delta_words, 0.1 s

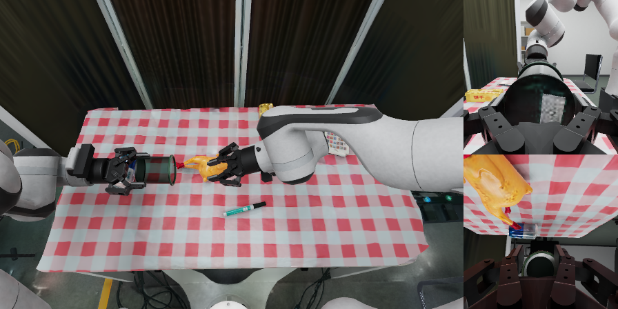R -56 718 344, -88 48 -3, 5 3 -100, 40. L -250 689 331, 100 0 2, 2 0 -100, 81. Camera 867, 0 87 49, 100 0 0

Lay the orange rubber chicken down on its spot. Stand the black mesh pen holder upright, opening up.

R left 12 up 9 near 17 tipnear 1 cw 1 tipleft 10 close 1 L right 0 tipaway 0 close 40
